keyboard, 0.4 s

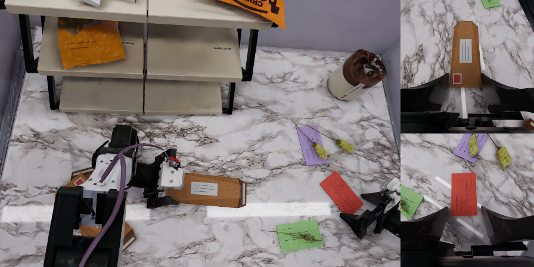R 559 840 136, -50 57 66, 80 0 60, 87. L 66 840 173, 91 40 -6, -7 0 -100, 80. Camera 858, 14 92 35, 99 -15 0

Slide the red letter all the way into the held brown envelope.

L> x13
